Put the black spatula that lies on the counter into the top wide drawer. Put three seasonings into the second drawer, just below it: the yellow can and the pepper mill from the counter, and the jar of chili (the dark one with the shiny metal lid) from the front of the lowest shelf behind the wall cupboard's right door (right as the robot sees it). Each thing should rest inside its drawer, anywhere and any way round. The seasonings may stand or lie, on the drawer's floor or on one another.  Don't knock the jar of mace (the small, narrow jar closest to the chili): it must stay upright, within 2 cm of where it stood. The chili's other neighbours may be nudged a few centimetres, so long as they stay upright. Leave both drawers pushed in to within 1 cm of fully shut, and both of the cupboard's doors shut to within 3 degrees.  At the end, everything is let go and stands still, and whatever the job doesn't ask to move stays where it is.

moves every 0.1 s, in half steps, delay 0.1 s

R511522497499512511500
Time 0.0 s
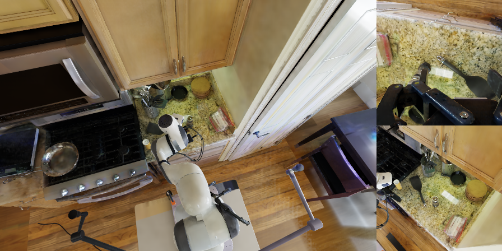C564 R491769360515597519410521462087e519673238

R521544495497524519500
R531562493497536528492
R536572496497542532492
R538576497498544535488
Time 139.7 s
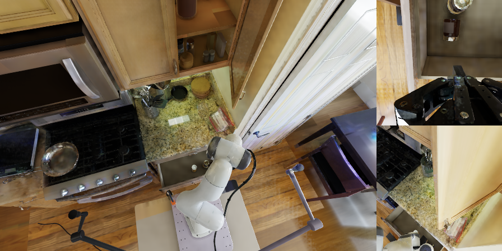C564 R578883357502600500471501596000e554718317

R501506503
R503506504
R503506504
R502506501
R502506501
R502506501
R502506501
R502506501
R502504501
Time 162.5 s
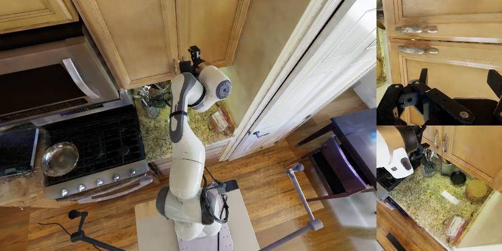C564 R506667422467541585489409539087e502674257

R504512484
R504512484
R504512484
R503510486
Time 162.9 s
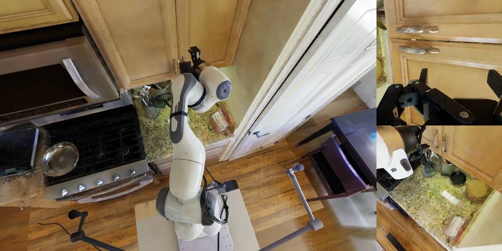C564 R506668422467541585489409540087e502674256

R501506489
R498502495
hold
hold
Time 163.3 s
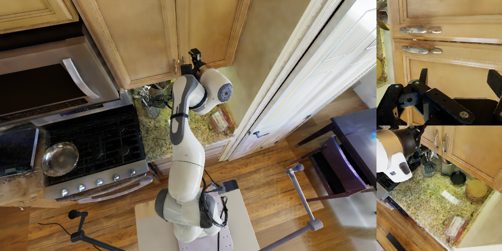C564 R507669420466541585488409539087e501674255

hold
hold
hold
hold
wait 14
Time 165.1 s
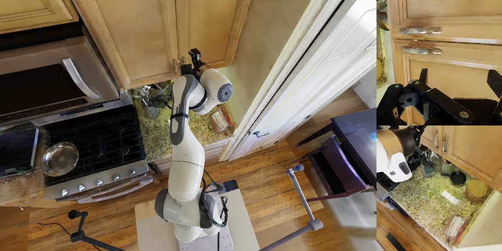C564 R507669420466541585488409539087e501674255

done
